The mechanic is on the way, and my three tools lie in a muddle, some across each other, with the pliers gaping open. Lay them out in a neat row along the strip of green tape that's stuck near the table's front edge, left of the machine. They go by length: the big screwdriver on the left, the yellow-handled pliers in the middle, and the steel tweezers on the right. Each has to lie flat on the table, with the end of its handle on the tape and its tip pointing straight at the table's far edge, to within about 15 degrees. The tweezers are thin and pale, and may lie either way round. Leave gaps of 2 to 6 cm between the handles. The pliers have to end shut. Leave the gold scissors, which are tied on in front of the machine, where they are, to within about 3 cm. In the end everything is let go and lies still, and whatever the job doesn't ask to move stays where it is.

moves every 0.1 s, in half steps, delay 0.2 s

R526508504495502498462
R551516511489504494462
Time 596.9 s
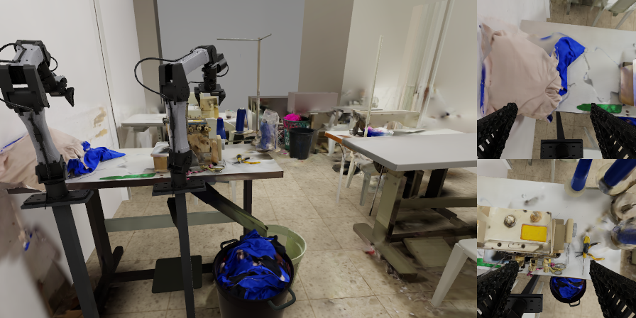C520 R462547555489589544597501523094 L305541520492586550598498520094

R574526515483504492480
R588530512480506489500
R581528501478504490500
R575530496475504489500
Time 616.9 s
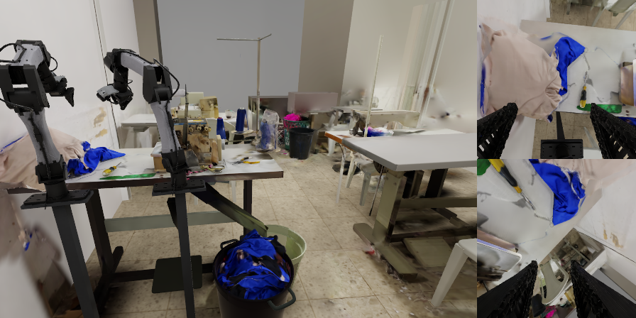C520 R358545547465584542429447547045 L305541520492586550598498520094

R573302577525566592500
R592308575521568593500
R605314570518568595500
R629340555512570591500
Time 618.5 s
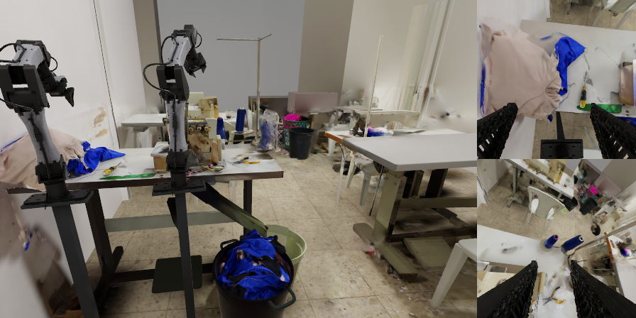C520 R452511580512558580591461515045 L305541520492586550598498520094

R610564447491570563500
R604592448485572561500
R598606450482574558500
R588628457480574555500
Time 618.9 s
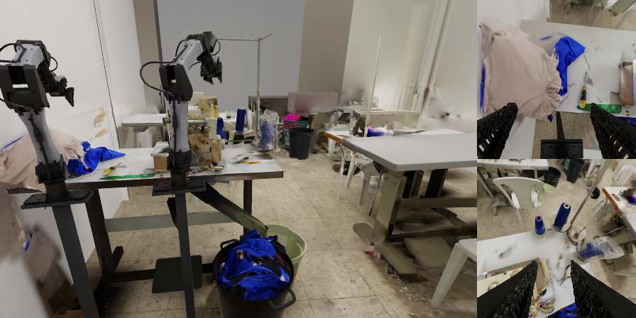C520 R475522573524569568597487478045 L305541520492586550598498520094

R581640460479572551500
R564652461477568547500
R555652467478564540500
R541654473480558533500
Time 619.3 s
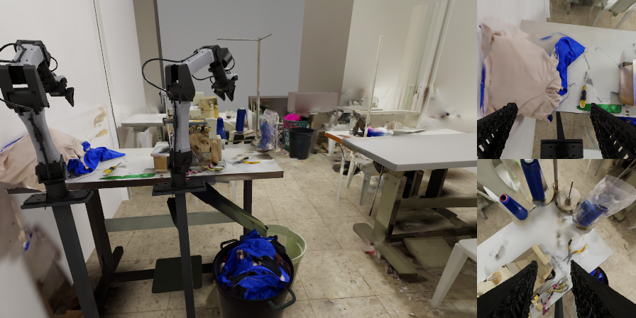C520 R488545565524586546584506447045 L305541520492586550598498520094

R534652483481552530500
R531652486481550526500
R532654488480550524500
R530654485477548521500
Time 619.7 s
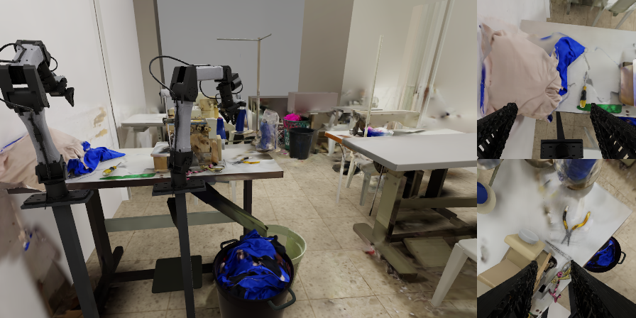C520 R490573558513597523567509426045 L305541520492586550598498520094

R528652483476546519500
R527626486480542513500
R523602488484536509500
R522554495493528503500
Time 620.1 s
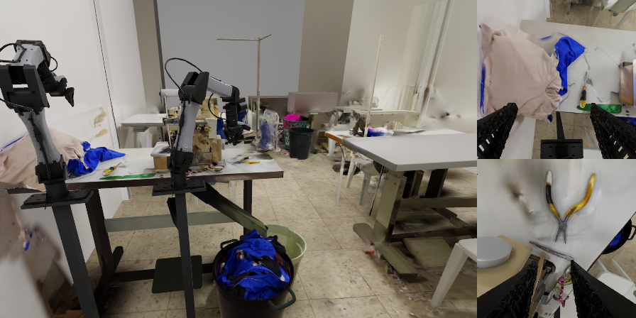C520 R492599554501600504551503414045 L305541520492586550598498520094

R521524497499520498500
R518506496501514497500
R515502495501512497500
R514502492499510498500
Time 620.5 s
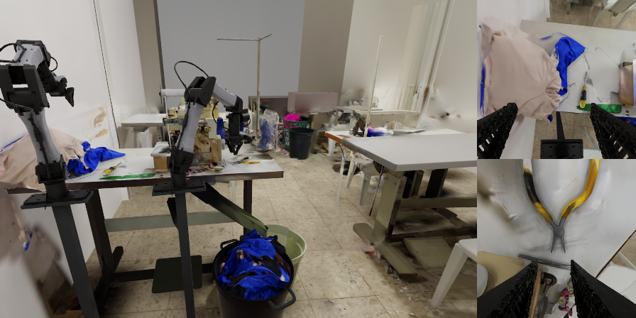C520 R493609554497600499542500409045 L305541520492586550598498520094

R512502493499510498500
R510502493499508498500
R507502495
hold
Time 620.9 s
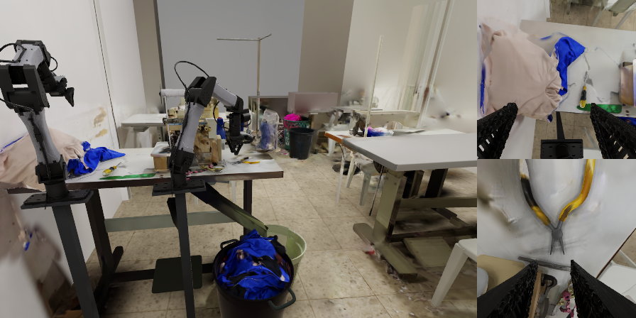C520 R494609554498600499540500408045 L305541520492586550598498520094

hold
hold
hold
hold
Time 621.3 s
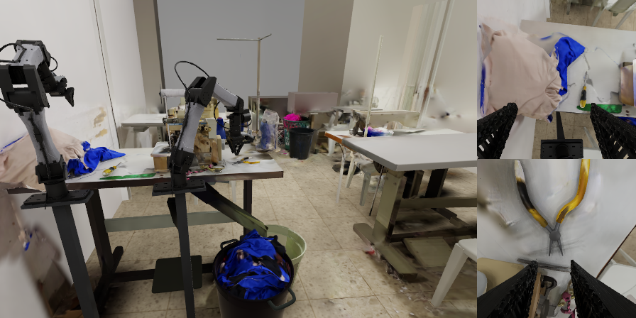C520 R495609553499600499538500407045 L305541520492586550598498520094

R500518500
R500536500500498500500
R500532500
R501536502
R504534505502496499500
R502536504
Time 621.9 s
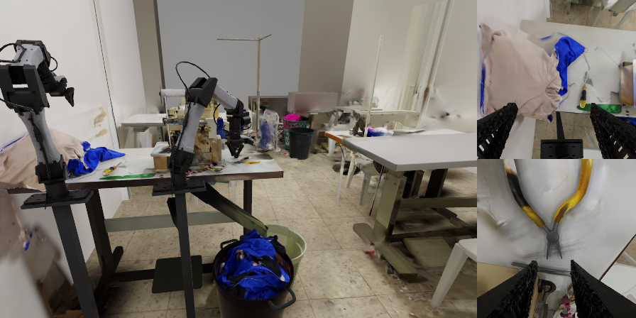C520 R494613552498600498538499407045 L305541520492586550598498520094

R502530505
R502526505
R502520505
R502522504
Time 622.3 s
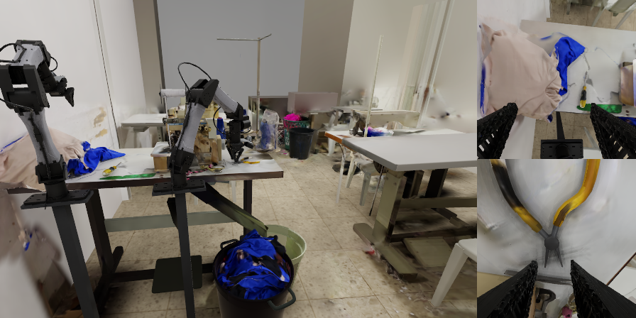C520 R494618552498600498538499407045 L305541520492586550598498520094

R502522504500494500500
R501524502
R501522502
R499516503
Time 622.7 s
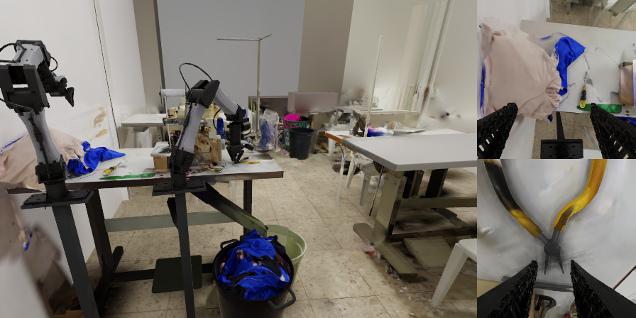C520 R494621552499600499538499407045 L305541520492586550598498520094

R501510502
R501506502
R498504501
R498504501
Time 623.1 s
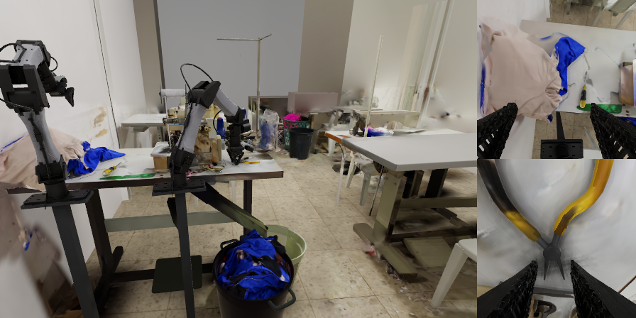C520 R495622552499600499538499407045 L305541520492586550598498520094

R498504501
R498504501
hold
hold
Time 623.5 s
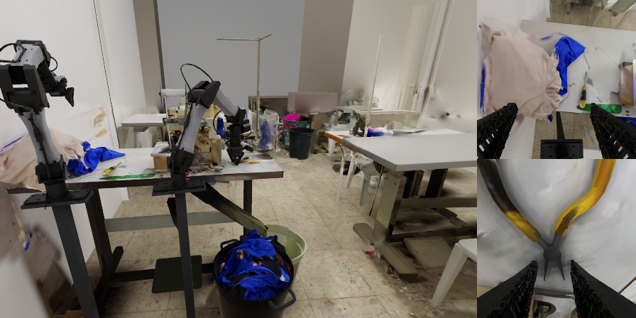C520 R495623552499600499539499408045 L305541520492586550598498520094

hold
R498500501500500500460
R498500501500500500460
R497500499500500500475
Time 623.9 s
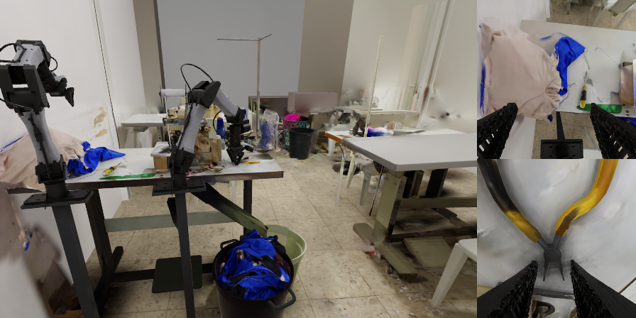C520 R495623553499600499540499408035 L305541520492586550598498520094

R497500499499500503489
R497474499499500503489
R497450499499500503489
R497426499
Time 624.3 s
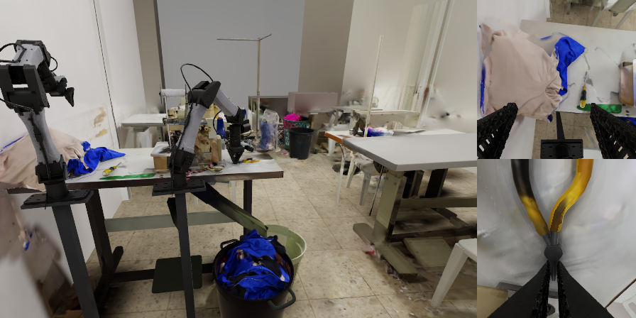C520 R495623553499600499540500408011 L305541520492586550598498520094

R498408501
R503416507
R504430505507500495490
R502442504507500495490
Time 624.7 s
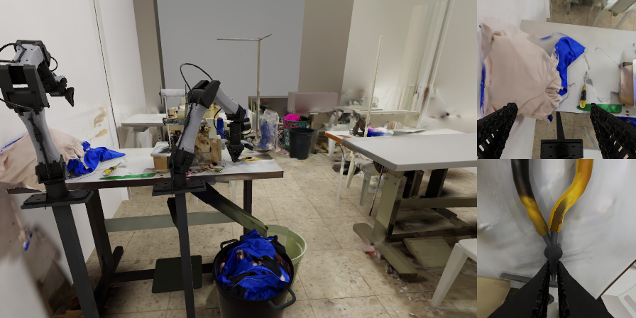C520 R494619552497600496540498408011 L305541520492586550598498520094

R504446505508500494490
R505446507508500494490
R506446508508500494490
R507448510508500494490
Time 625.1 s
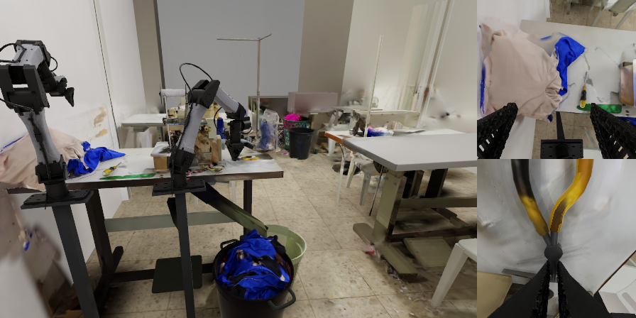C520 R494618551496600495540497408011 L305541520492586550598498520094

R509460511508500494490
R506478508505500496490
R501496502
R499506498
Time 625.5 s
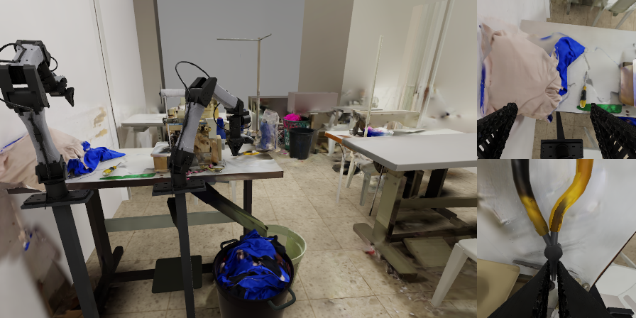C520 R494611553499600499540499408011 L305541520492586550598498520094

R500506500
R501506502
R501506502
R503506501
R501506502
R501506502
R501506502
R501506502
R501506502
R501504502
R501504502
R503504501
R503504501
R501504502
R501474506507494497490
R500442509514486492490
R501392517523476483490
R499342522533466475490
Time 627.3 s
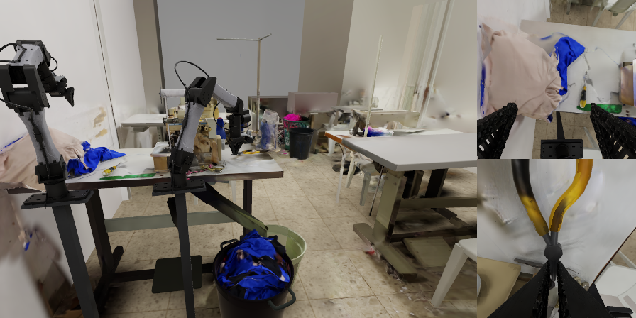C520 R494610552499600499541499409011 L305541520492586550598498520094

R499300527540460467490
R493286525541456464490
R485296522537454464490
R479312518530452465490
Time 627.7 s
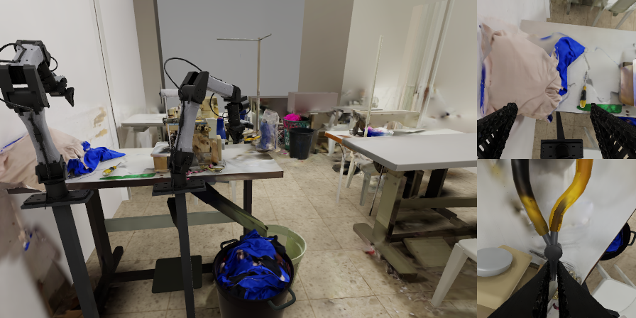C520 R497590556510599514552506415011 L305541520492586550598498520094

R472320517528452464490
R469316520529450461490
R451314524530442459490
R438310527533436455490
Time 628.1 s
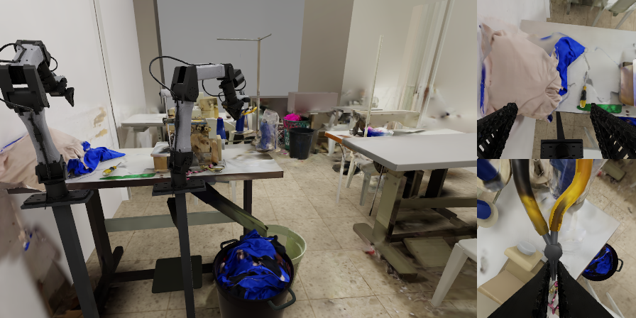C520 R497562561523592532570508429011 L305541520492586550598498520094

R410322533532426453490
R392330537531420451490
R372346541533414451490
R360356544535412450490
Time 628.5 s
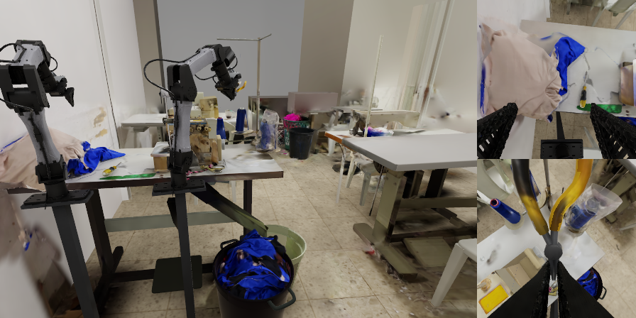C520 R490537567530581550588497452011 L305541520492586550598498520094

R354366545536412447490
R352362545540414443490
R349362540544416441490
R347358534548418440490
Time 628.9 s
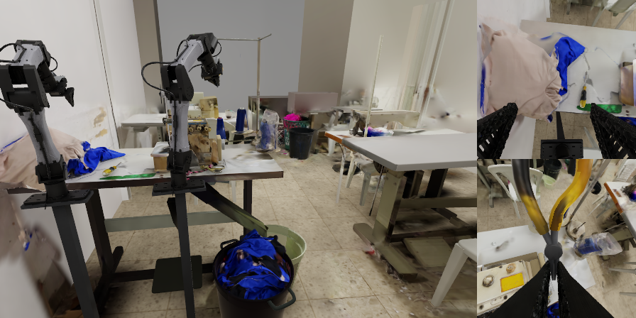C520 R470522574522570567597479490011 L305541520492586550598498520094

R344364523549420442490
R341372511547422442490
R342394497542426447490
R341408487537428451490
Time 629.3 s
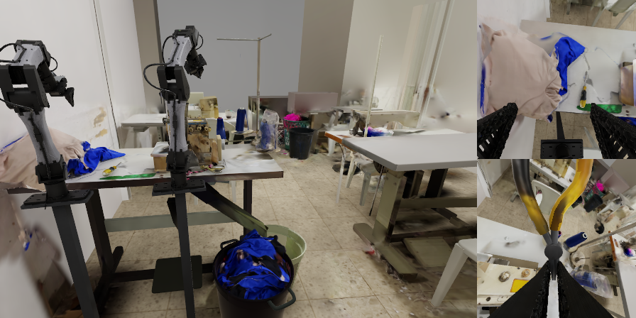C520 R445512579506561579585455528011 L305541520492586550598498520094

R343428480535428456490
R344440472532428460490
R342462473530430463490
R342466473533430466490
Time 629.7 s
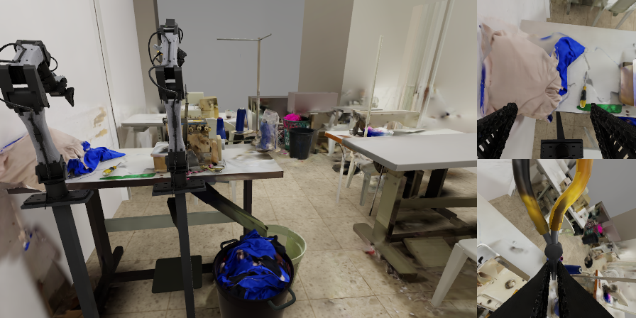C520 R418504576486554583554434552011 L305541520492586550598498520094

R342482473532430464490
R343498475533430461490
R352526471529430457490
R362546469526430454490
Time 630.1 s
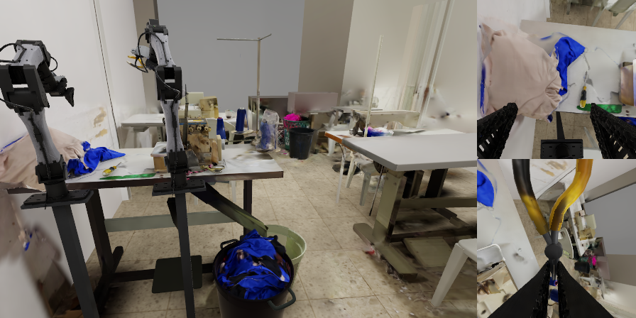C520 R393506569466554577517423562011 L305541520492586550598498520094

R386574465515436450490
R405590463508438448490
R419612464498440446490
R426640465488442442490
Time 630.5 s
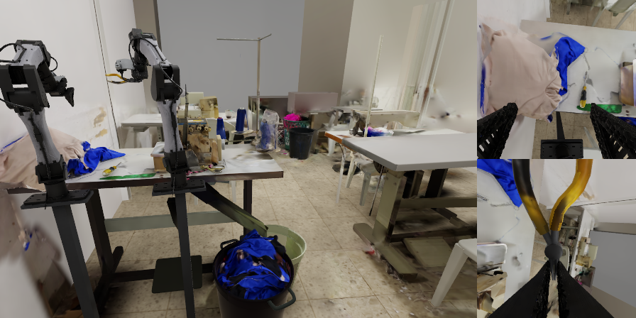C520 R373520561457564564473424559011 L305541520492586550598498520094

R438662459479442442490
R446672452472442442490
R465674450469444444490
R477672449468446446490
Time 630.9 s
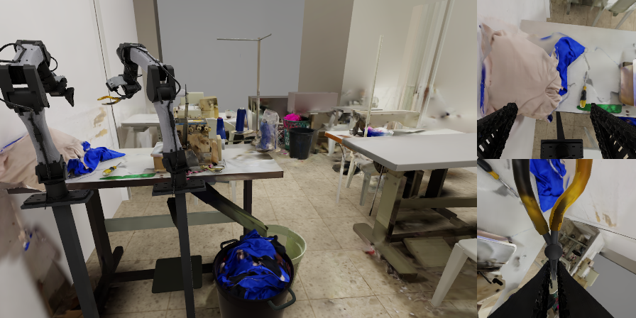C520 R363541555463580547437442551011 L305541520492586550598498520094

R497676449464452448490
R511680449463456446490
R525680452461462447490
R533678455462466449490
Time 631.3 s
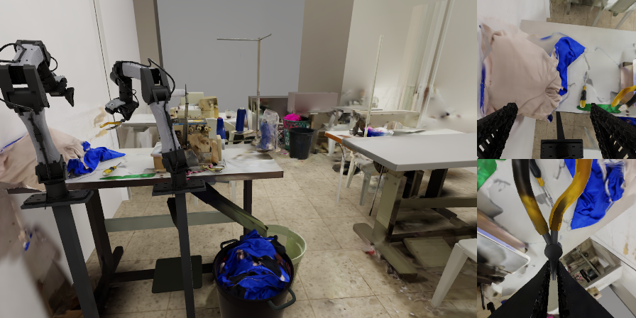C520 R361567550481594527413471540011 L305541520492586550598498520094

R534660459467472455490
R530642465472476462490
R518618472481482476490
R511604475487486486490
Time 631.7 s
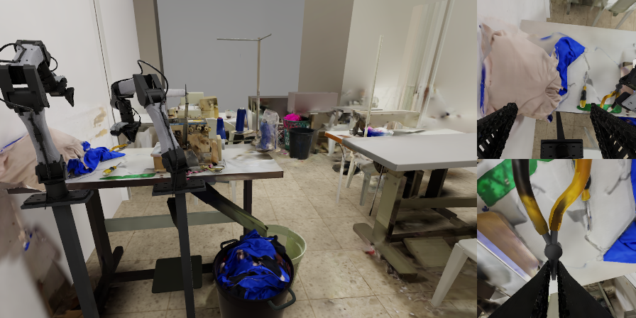C520 R366593545504600509405502530011 L305541520492586550598498520094

R510594478490490491490
R506590480493490494490
R503576481494492496490
R502564479492494497490
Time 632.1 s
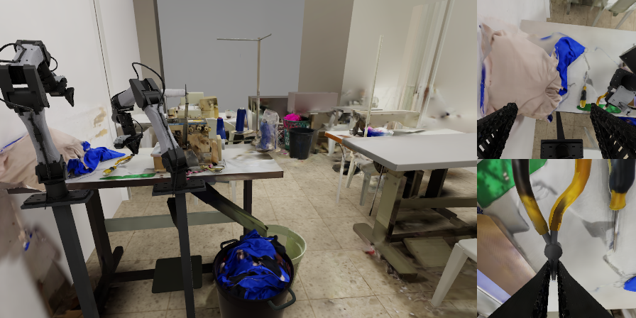C520 R369608544512599505404510526011 L305541520492586550598498520094

R502552479492494497490
R503546477492494497490
R508548473489494496490
R509550472489494494490
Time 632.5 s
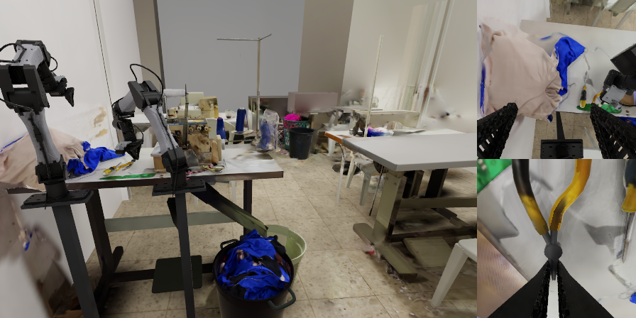C520 R368614545511599506404510525011 L305541520492586550598498520094

R511542471489494494490
R511534471489496494490
R512526468489496494490
R512522468489496494490
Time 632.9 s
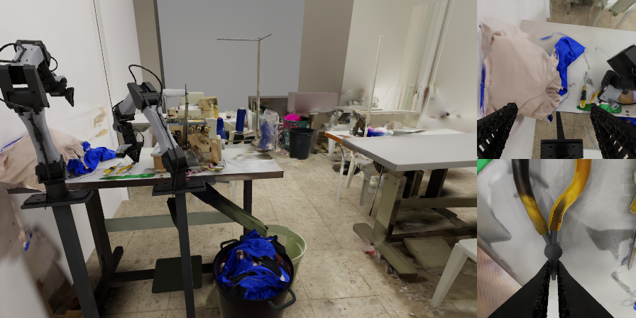C520 R368618546511599507404509525011 L305541520492586550598498520094

R512522468489496494490
R512522468489496494490
R512518473489496494490
R507512482492496497490
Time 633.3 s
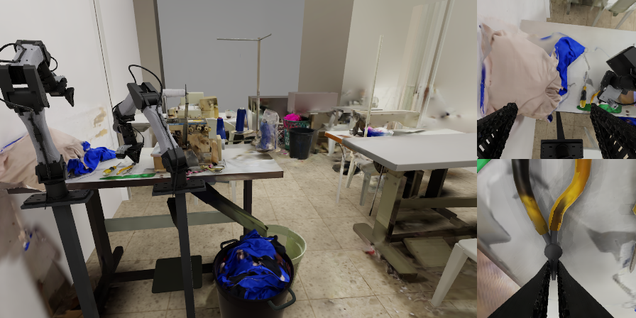C520 R368619545512599506403510524011 L305541520492586550598498520094

R507510486493498499490
R507508486493498499490
R503506492
R500502496
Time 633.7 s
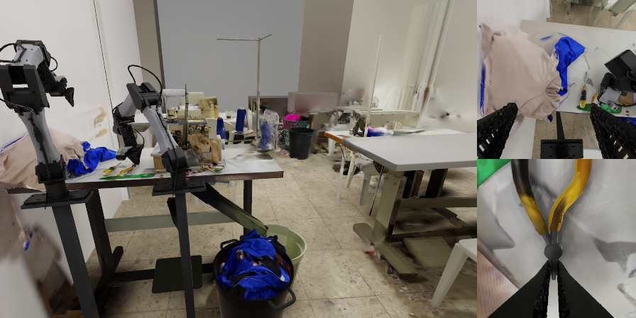C520 R369620543513599504403512522011 L305541520492586550598498520094

R500502496
hold
hold
hold
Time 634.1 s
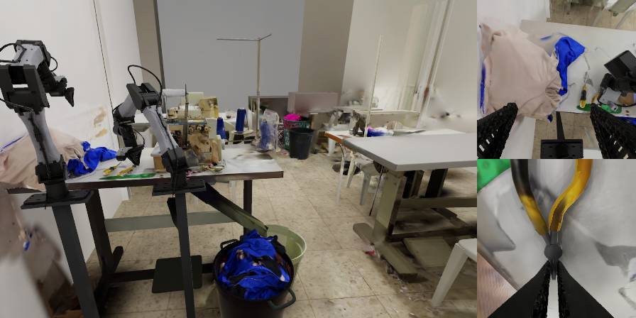C520 R369621542513599503403512521011 L305541520492586550598498520094

R502500499499502498514
R502500499499502498509
R502498499499502498507
R502496499
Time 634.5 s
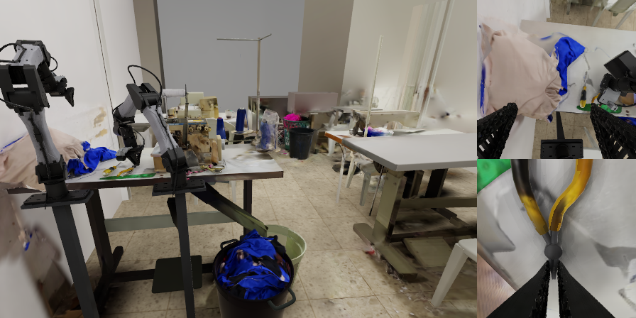C520 R369621542513599503403512521017 L305541520492586550598498520094

R500492500
R499494503
R499494503
R497496508502504505500
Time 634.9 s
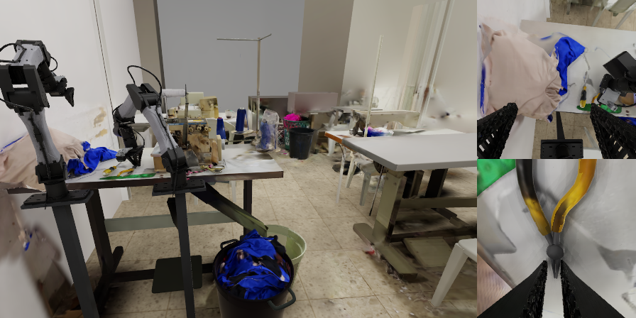C520 R370622542514599502403514521020 L305541520492586550598498520094

R497498514503508507500
R489500516503508512500
R480500515502506514500
R467500514502504519500
R460500518502504523500
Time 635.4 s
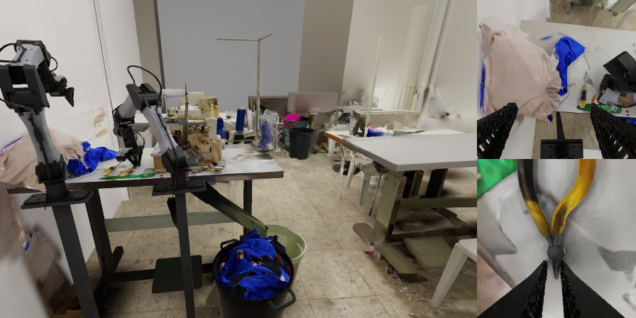C520 R370622541514599501403513522020 L305541520492586550598498520094

R462500519503504521500
R461498521504504520500
R459498522506502519500
R456498524507502521500
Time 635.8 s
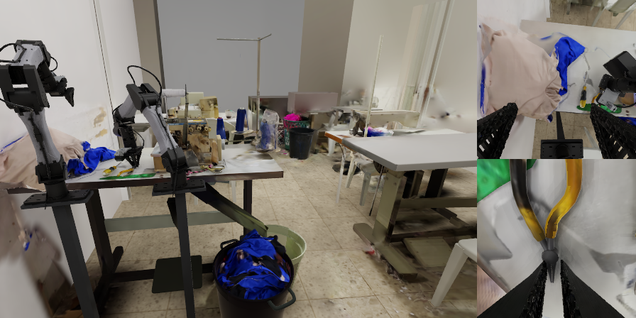C520 R367622540510599498403510522020 L305541520492586550598498520094

R459498527506502519500
R459498527506502519500
R457498526507502516500
R458498525506500515500
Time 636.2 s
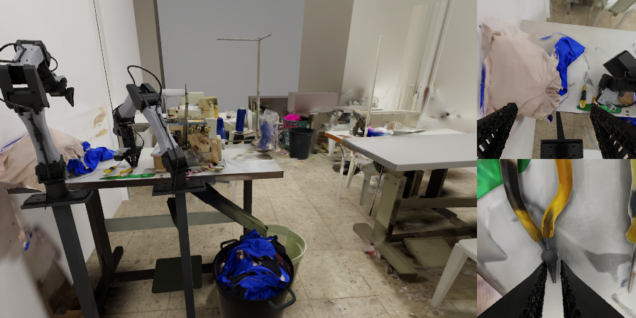C520 R366622540507600498403507522020 L305541520492586550598498520094

R462498523508500514500
R468498521507500512500
R471498519507500512500
R471496519507500512500
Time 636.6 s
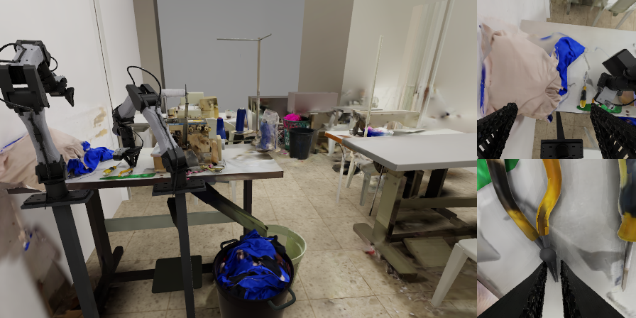C520 R364622541505600498403506522020 L305541520492586550598498520094

R471496519507500512500
R472496517507500510500
R480498513506500508500
R488500507
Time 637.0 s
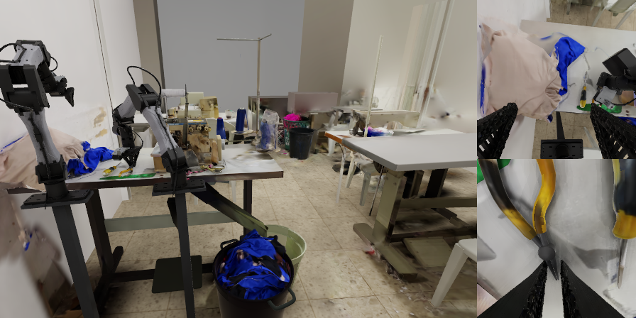C520 R363622542503600499403503522020 L305541520492586550598498520094

R496502502
hold
hold
R504502498
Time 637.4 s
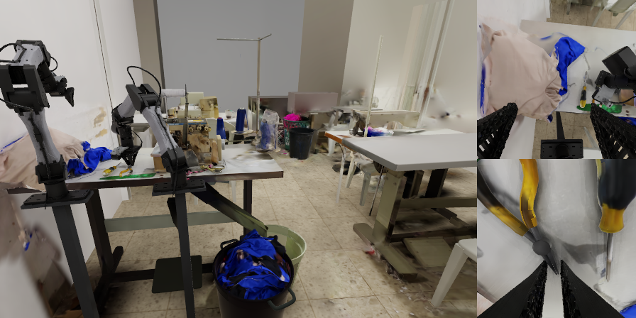C520 R360622544500600501402499522020 L305541520492586550598498520094

R504502498
R504502498
R503502497
R503502497
R504502498
R504502498
R503502497
R503502497
R503502497
R504502498
R504502498
R504502498
hold
R504500498497500499510
R504500498497500499510
R503500497499500498505
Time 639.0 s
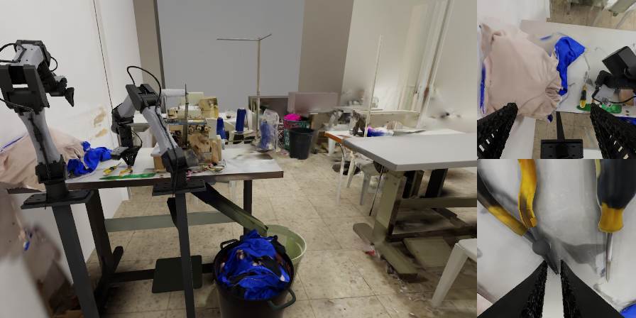C520 R360622544500600501403499522022 L305541520492586550598498520094

hold
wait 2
R502466499
R502436499
R499390503504504505500
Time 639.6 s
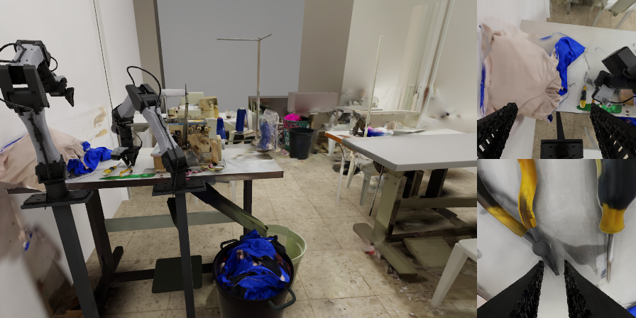C520 R360622543500600501403500522029 L305541520492586550598498520094

R493352510510506513500
R494316511519512522500
R492286517527516532500
R495274519532520538500
